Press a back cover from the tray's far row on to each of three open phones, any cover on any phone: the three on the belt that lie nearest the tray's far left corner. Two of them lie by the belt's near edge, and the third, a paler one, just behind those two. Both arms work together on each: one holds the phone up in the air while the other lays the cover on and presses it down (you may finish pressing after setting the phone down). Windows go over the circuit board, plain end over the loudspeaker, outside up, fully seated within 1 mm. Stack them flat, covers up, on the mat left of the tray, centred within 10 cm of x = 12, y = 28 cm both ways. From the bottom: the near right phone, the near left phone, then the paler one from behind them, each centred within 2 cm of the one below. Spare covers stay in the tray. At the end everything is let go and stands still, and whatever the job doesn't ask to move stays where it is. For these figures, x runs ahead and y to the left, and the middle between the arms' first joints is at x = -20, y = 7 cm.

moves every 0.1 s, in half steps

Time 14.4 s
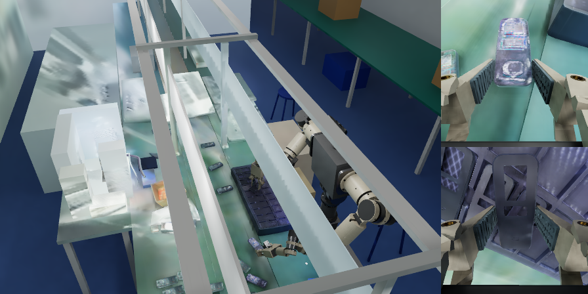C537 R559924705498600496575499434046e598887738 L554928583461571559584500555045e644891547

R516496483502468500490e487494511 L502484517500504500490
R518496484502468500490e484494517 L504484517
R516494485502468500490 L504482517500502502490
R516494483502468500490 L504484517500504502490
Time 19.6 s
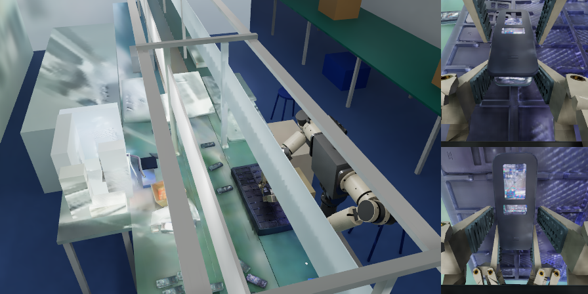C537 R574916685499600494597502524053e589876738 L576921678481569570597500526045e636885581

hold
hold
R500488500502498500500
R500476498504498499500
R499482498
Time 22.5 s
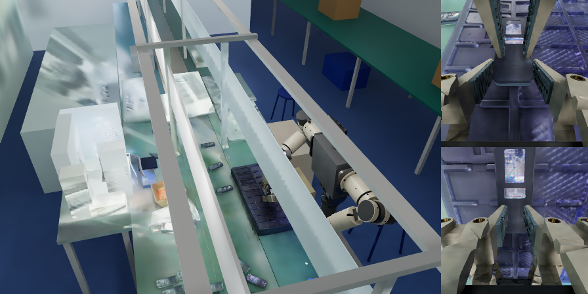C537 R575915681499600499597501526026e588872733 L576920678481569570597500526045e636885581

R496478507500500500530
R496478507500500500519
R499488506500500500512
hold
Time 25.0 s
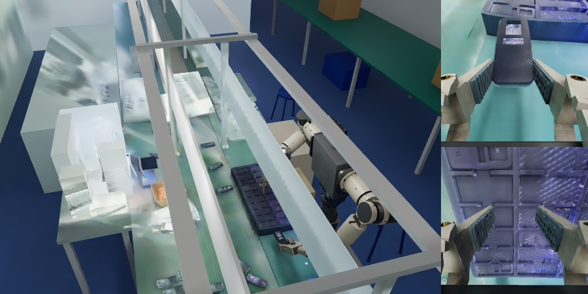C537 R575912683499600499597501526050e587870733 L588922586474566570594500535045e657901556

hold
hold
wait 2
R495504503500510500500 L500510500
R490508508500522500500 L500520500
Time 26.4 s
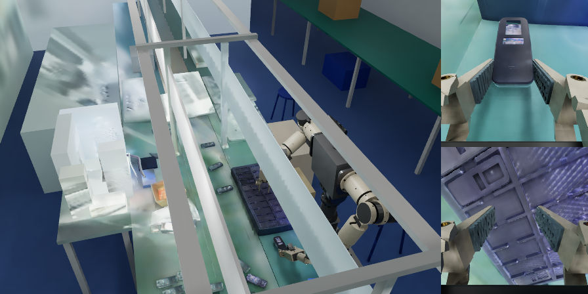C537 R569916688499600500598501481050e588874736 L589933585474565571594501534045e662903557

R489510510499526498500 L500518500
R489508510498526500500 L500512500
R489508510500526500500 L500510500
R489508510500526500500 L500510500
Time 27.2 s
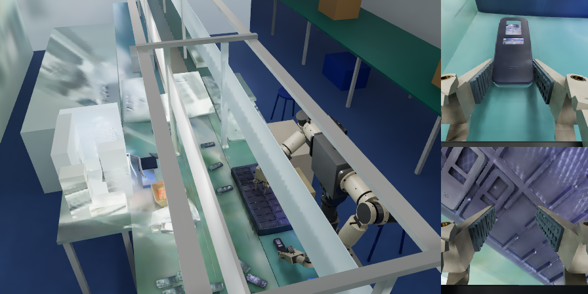C537 R564919692499600499584500445050e588876739 L589937585474564572594501533045e663904557

R489508510500526500500 L500502500498500500514
R489508510500524500500 L500502500498500500513
R487508509500524500500 L500490500500498498510
R487508509500526500500 L500480500
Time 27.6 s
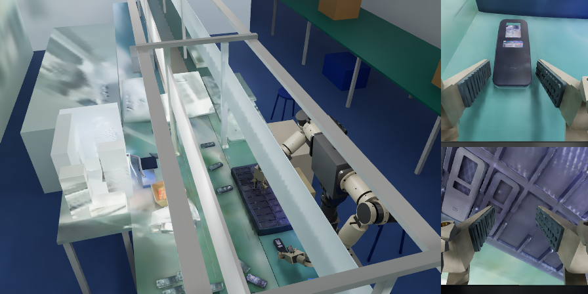C537 R562921694499600499571500430050e589878740 L589936584474565572594500534057e662903557

R489508510500526500500 L498478500
R489508510500524500500 L498480500
R494506507500514500500 L500488502
R495504505500512500500 L500488502
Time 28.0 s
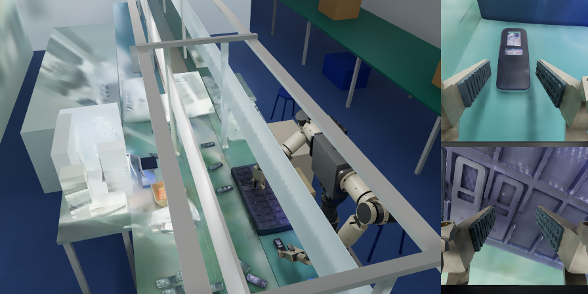C537 R560922696499600500560500420050e589879740 L589933584474565572594500534057e661903557

R492506506500518500500 L500484500
R492506506500516500500 L498486500
R492504506500514500500 L498488500
R493504504500514500500 L500488500e489496512
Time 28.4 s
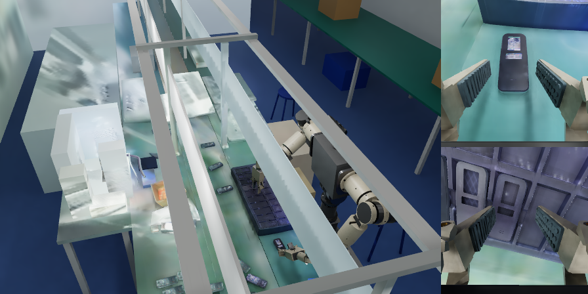C537 R558923697499600500550501414050e590879741 L589930584474565572594500534057e660902557

R495504505500512500500 L500488500e488496514
R497504505500510500500 L498490501
R495504505500510500500 L500492500
R495504503500510500500e494498509 L500492500
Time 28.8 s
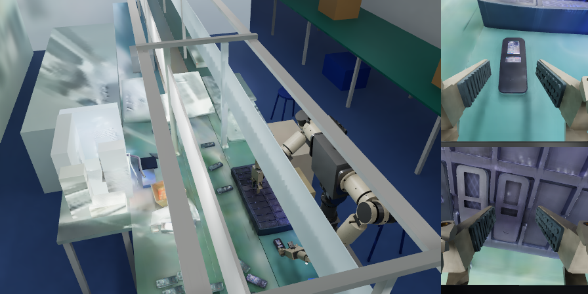C537 R557924698499600500543500410050e590880741 L589928584474565572594500534057e658902559

R495502503498510500500e494498509 L498492500
R495502505500508500500 L500492500
R497502503500506500500 L500494500
R498502501500506500500 L500494500
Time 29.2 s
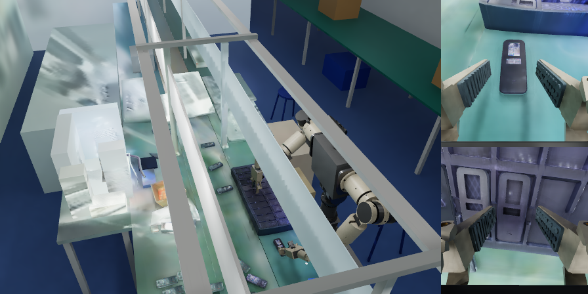C537 R557925699499600500538500408050e589880742 L589926584474565572594500534057e658901558

R498502501 L500496500
R498502501500506500500 L500496502e493496511
R498502501500506500500 L500496502e491496512
R498502501500506500500 L498494500
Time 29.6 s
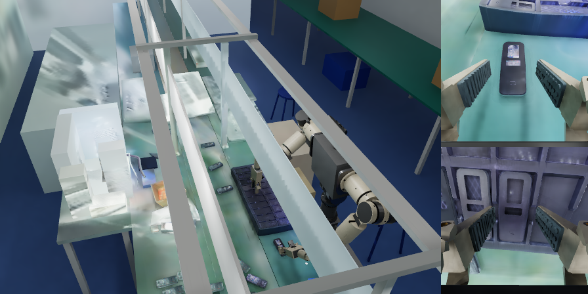C537 R556925699499600500534500406050e589880742 L589925585474565572594500534057e657901560

R498502501 L498496500
R498502501500504500500 L498496500
R497502503500506500500 L500494500
R497502503500506500500 L500494500
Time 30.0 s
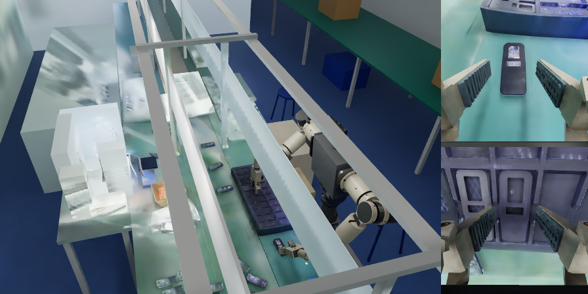C537 R556925700499600500530500405050e590880742 L589924584474565572594500534057e656900560

R498502501500506500500 L500496500
R498502501500506500500 L500496500
hold
hold
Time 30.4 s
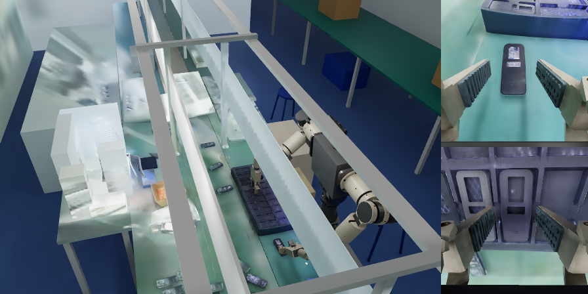C537 R555926700499600500527500404050e590880742 L589924584474565572594500534057e656900560

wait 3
L488502491500496500500e499500496
L460510461499480498500e496496483
L427520420496460493500e495494470
L407526385494446490500e491490459
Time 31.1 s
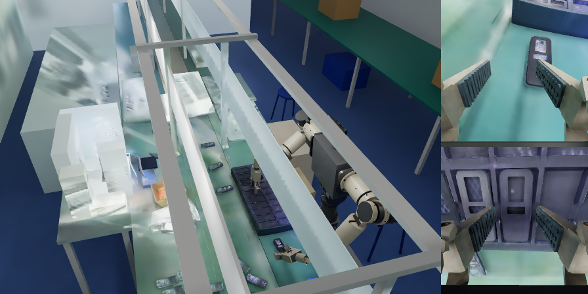C537 R555926700499600500527500404050e590880742 L577926572461567563584498554057e655899555

L401526359494440492500e491488453
L408524344493440496500e493486453
L424516346492444498500e494486457
L447508370494456501500e494486466
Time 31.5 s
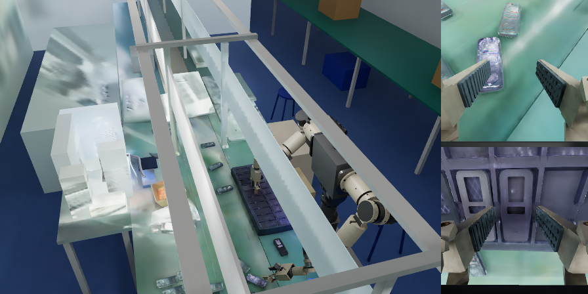C537 R555926700499600500527500404050e590880742 L559930541441570539554499584057e653897546

L470504419496474501500e495490478
L489502469498492500500e498496491
L499500496
hold
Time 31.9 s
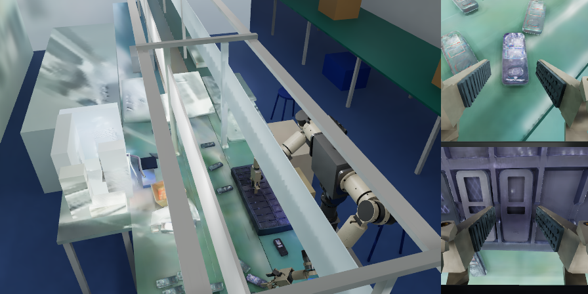C537 R555926700499600500527500404050e590880742 L556931534438571533548501588057e653896544

hold
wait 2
R498504500498500501500 L498508501500498500500
R496508499496500501500 L495516505
R496510499496500501500 L494518507500498500500
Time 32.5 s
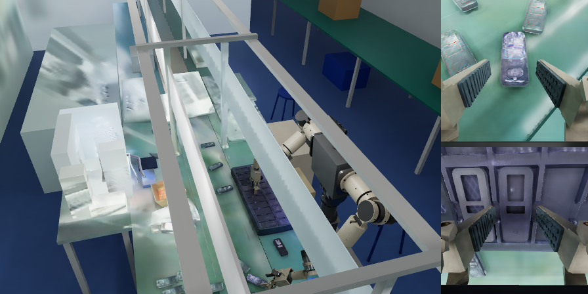C537 R555927700498600498527498404050e590881743 L555933534437571533547501588057e653896545

R494510499496500501500 L495518505500496500500
R494512499496500501500 L495518505
R496512499496500501500 L494518507
R498510500 L497516503
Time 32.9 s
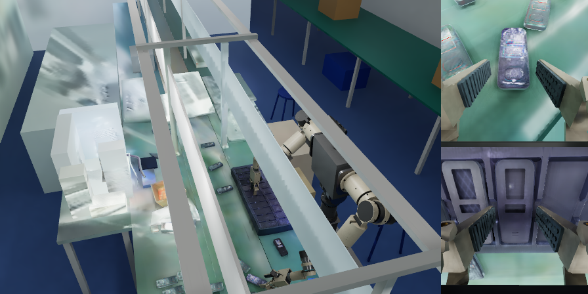C537 R554929699498600494527495404050e591883745 L554936535437571532545500589057e654897547

R500510500 L500514500
R500510500 L500514500
R500510500 L500514500
R500510500 L500514500
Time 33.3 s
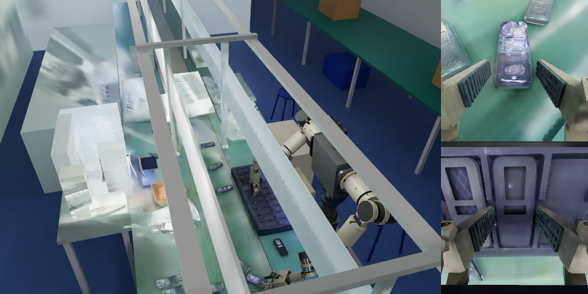C537 R554931699498600494527495404050e591884746 L554939535437571532545501589057e654897547

R500510500 L500514500
R500506500 L500508500
hold
R500500500500500500482 L500500500500498500477
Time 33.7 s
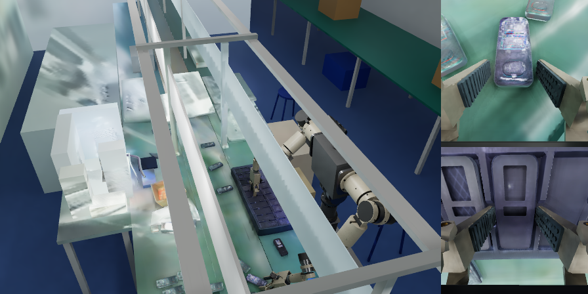C537 R554932699497600494526495404049e592884746 L554941535437571532545501589054e654897547

R500500500500500500482 L500500500500498500477
R500500500500500500486 L500500500500500500483
R500500500500500500487 L500500500500500500489
R500500500500500500487 L500500500500500498489
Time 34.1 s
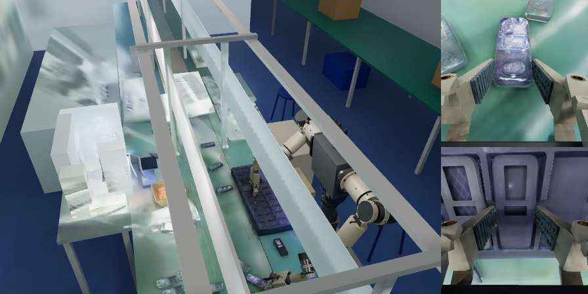C537 R554932699497600494526495404046e592884746 L554940535437571531545500589045e655898547

R500500500500500500487 L500500500500500500489
R502490500 L500492500
R504478501 L502482500
R504476499500494500490 L500478500
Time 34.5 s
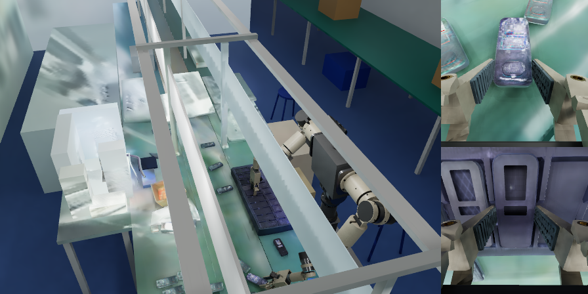C537 R554930699498600495527495404046e591883746 L554938535437571532545500589045e654897548

R505480497500488502490 L498478501
R509486498500478502490 L499482506
R511490497502470500490 L502484511
R511492497502468500490 L502488517
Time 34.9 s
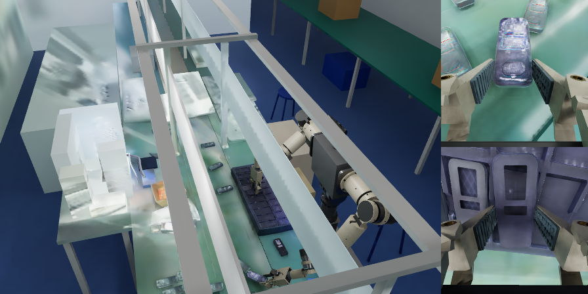C537 R556927699498600494541496409046e590882746 L554935537437571531545501589045e654897548

R512494495502468500490 L502492519
R512494495502468500490e502498492 L502494519
R512494495502466500490e502500492 L504494519
R514494495502466500490 L504494519
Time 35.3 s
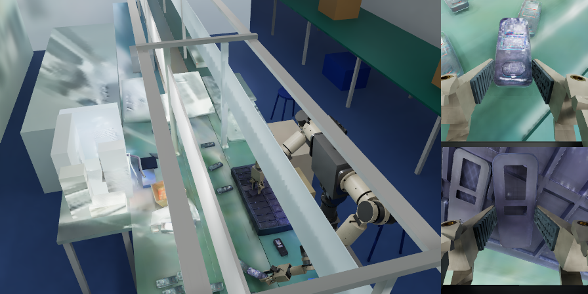C537 R559926698499600496565497424046e590881745 L555933541437571531545501589045e654898552

R513494497502468500490 L502494519
R512494495500468500490 L502494519
R512494495502466500490 L503494521
R511494497502466500490 L503494521
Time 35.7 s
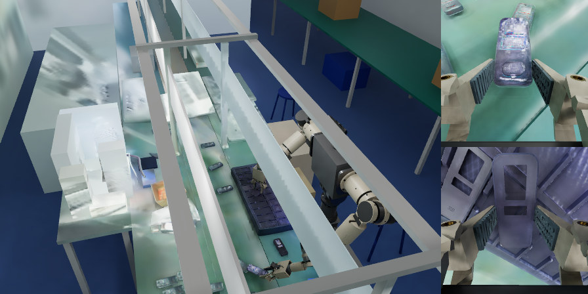C537 R562924696500600496582498443046e589880745 L556932546437571531545501589045e654899555

R511494497502468500490 L502494519
R511494497502468500490 L502494519
R512494495502466500490 L504494519
R512492495502466500490 L504494519
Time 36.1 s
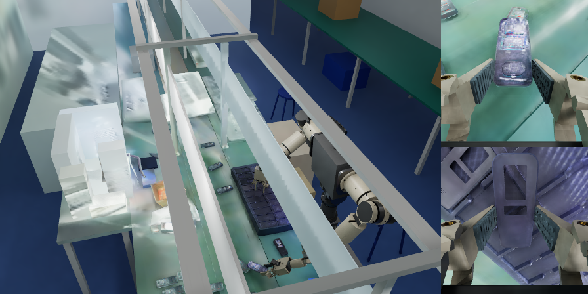C537 R564923695500600498594499466046e588879744 L556931550437571531545501589045e655900558

R514492495502468500490 L502494519
R514490495502468500490e504500491 L502492519
R514488495500466500490e503498488 L502490517
R514484493500468500490 L503486515
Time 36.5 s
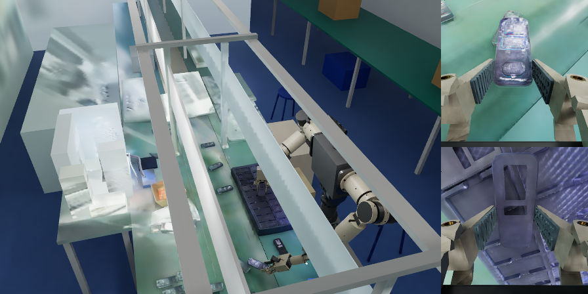C537 R567921694501600499600499490046e588878743 L557929553437571531545501589045e654900561

R514482495502468500490 L503484515
R516480494502468500490 L501484513
R516480494501470502490 L501484513
R514480493501468502490 L501484513
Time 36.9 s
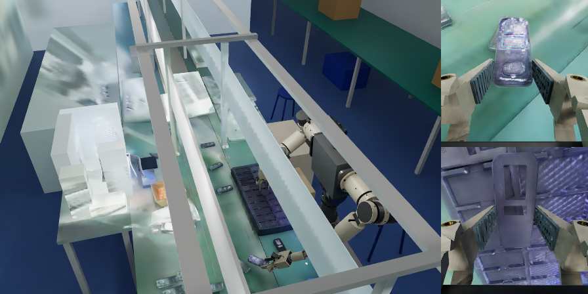C537 R570917693500600500599500514046e587875741 L557926556437571531545500589045e654900563

R514480493500468500490 L501484513
R507488498500484500490 L500490508
L500496502e502502490
Le503502488
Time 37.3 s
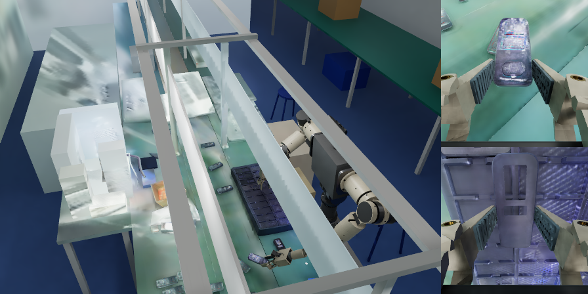C537 R572915693500600500597500525046e586874740 L557924558437571531545501589045e654899564

hold
hold
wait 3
L495500513500502498490e496498501
L486500548502508499490e492496506
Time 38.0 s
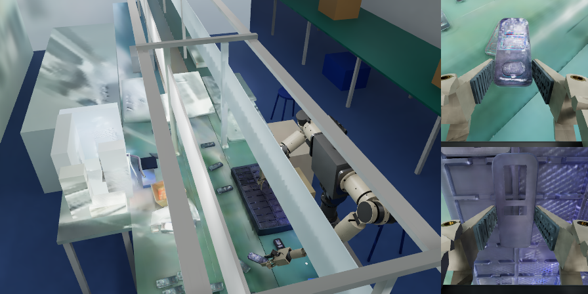C537 R572915693500600500597500525046e586874740 L556924561438571533546500589045e653899564

L475498593506518501490e488494514
L473496636506528501490e481490520
L477494669506534499490e475486527
L485490696506538499490e472482532
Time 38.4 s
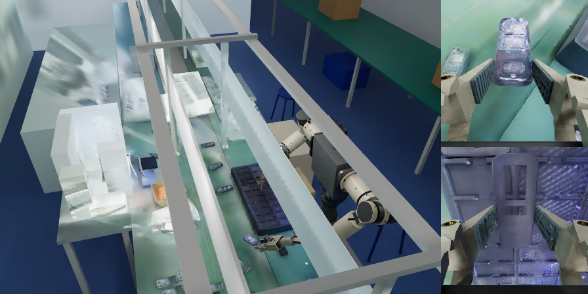C537 R572915693500600500597500525046e586874740 L551923592446569549565496576045e649897569

L502488714506540499490e471480534
L521488721504542499490e472478539
L538488715500544500490e472474540
L554488702498542501490e474474541
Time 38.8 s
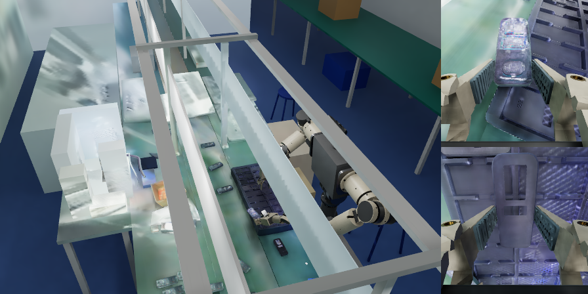C537 R572915693500600500597500525046e586874740 L557921639465568564585495552045e643892577

L565492682495538503490e478474540
L569496657495534503490e482476539
L566500627495528503490e486476534
L558502599493522502490e487480528
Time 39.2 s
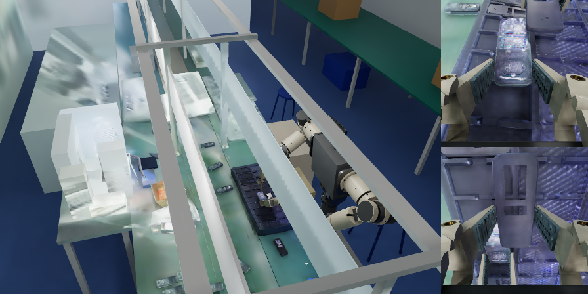C537 R572915693500600500597500525046e586874740 L569920668478569568594498533045e639887584

L543504568493516502490e491484520
L524502539498510501490e495490511
L509502513e499498504
hold
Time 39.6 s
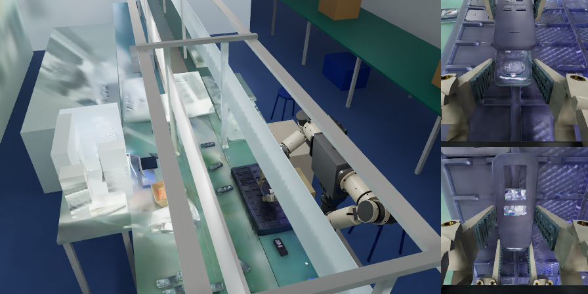C537 R572915693500600500597500525046e586874740 L575921677483571568597500525045e638885587

hold
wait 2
R502502492496500499490
R504502483494500499490
R505502481494500499490
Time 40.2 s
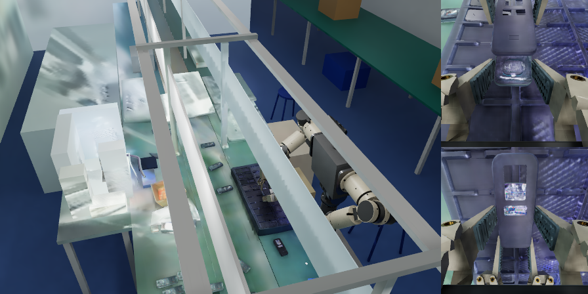C537 R572915690500600498597500525046e586874740 L575921677483571568597500525045e638885587

R504502483492500498490
R504504483492500498490
R504504483492500498490
R503504486
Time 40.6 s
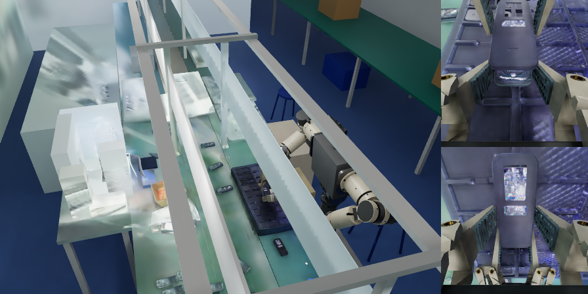C537 R573915687502600492597500524046e587875740 L575921677483571568597500525045e638885587

R502506490
R504508491
R504508491
R501504494
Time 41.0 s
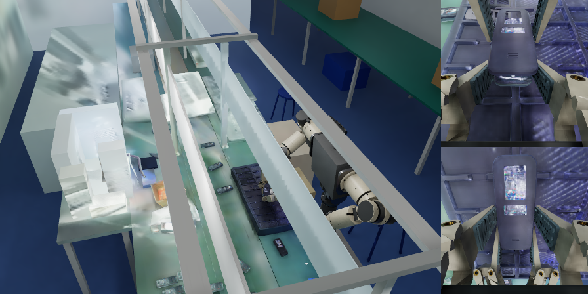C537 R573917685502600492597500524046e588876740 L576921677483571568597500525045e638885587

hold
R500500498500500500514
R500502498500500500507
hold
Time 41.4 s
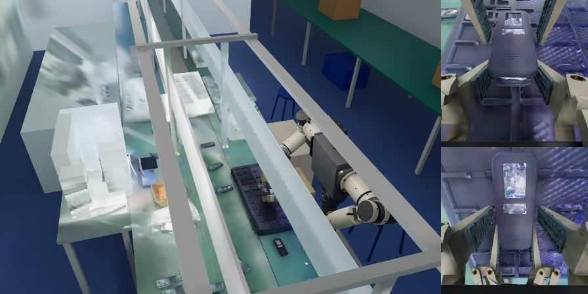C537 R574917684502600492597500524054e588876739 L575921677483571568597500525045e638885587

hold
hold
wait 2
R500488500504500501500
R500476498506498501500
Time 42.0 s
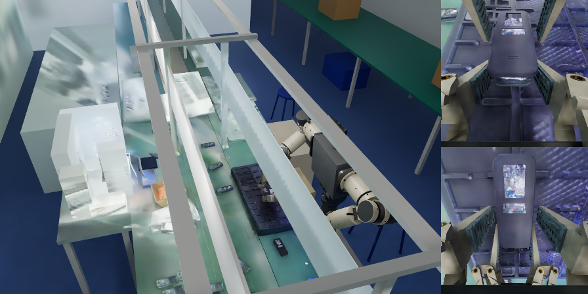C537 R574915685501600494597500525053e588875738 L575921677483571568597500525045e638885587

R500482498
R501494494502500500487
R503498488504500501487
R503498486504500501479
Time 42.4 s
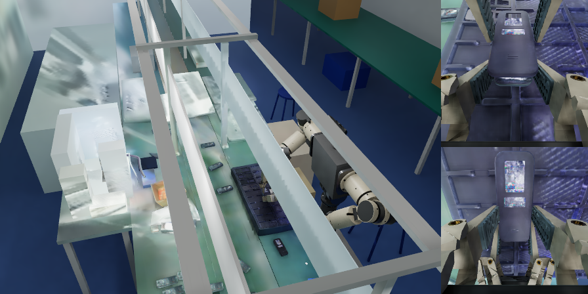C537 R574914683501600496597500525039e587872735 L575921677483571568597500525045e638885587

R503498486504500501487
R503498486504500501479
R503498486503500503486
R502502492501500502492
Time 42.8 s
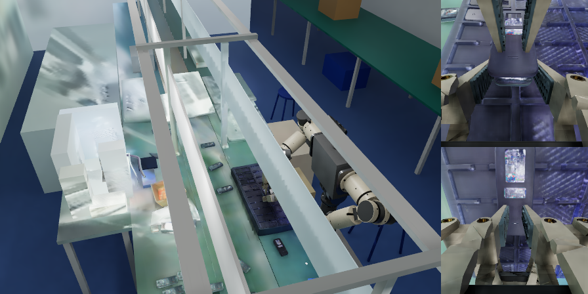C537 R575914680500600499597501525016e588870732 L575921677483571568597500525045e638885587

R500508498
R500510500
R500510500
R500510500
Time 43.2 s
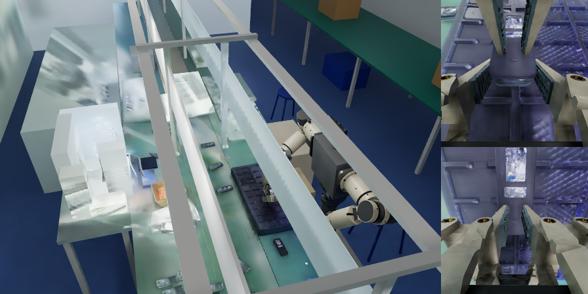C537 R575915680499600499597501526016e588871732 L576921677483571568597499525045e638885587

R500510500
R500510500
R500512500
R500512500
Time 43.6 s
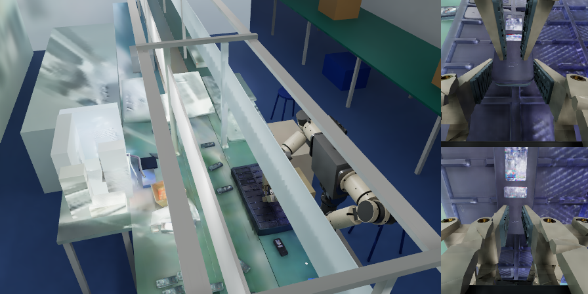C537 R575917680499600498597501526016e589872733 L576921677483572568597499525045e638885587

R500510502
R500510502
R500512502
R500508502
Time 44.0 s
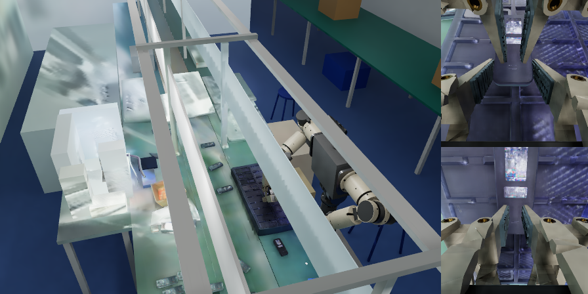C537 R575919679499600498597501526016e589873733 L576922677483572568597500525046e638885587

R500504502
R500494502
R500482502
R499478504500500500517
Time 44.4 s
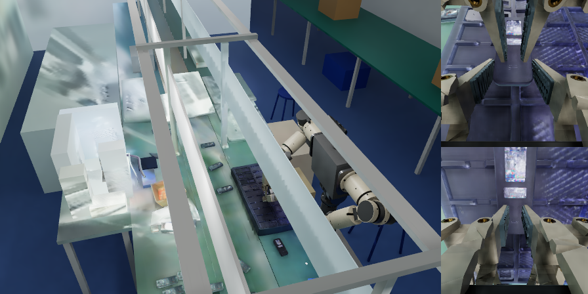C537 R575917680499600499597501526018e589872733 L575921677483571568597500525045e638885587

R496478507500500500517
R496478509500500500530
R498478508500500500520
R499488504500502500512
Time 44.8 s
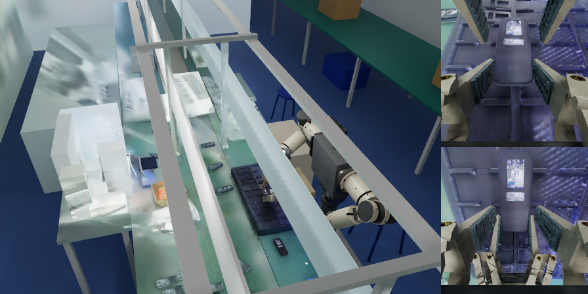C537 R574913682500600499597501526050e588870733 L575921677483571568597500525045e638885587

hold
hold
hold
L499500496e502502500
L495500480e503504497
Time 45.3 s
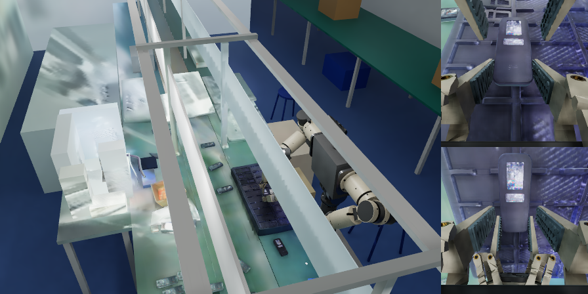C537 R574913682500600499597501525051e587870733 L575921676483571568597500525045e638885586

L488498456501498496490e505508489
L483500434501496494490e506510485
L481500417503496495490e509514480
L483500399505498495490e510516476
